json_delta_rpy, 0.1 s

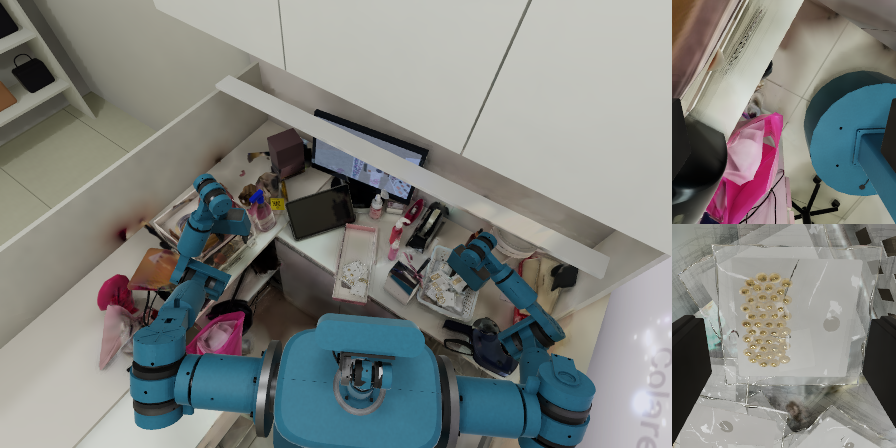R 468 -383 54, 1 -3 -100, -78 -63 1, 57. L 470 405 230, 4 -3 -100, -2 -100 3, 72. Camera -110 48 1288, 53 2 -85, 8 -100 2

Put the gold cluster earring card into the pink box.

{"right": {"position": {"x": 0.4, "y": 0.0, "z": -0.9}, "grip": 0.78}}
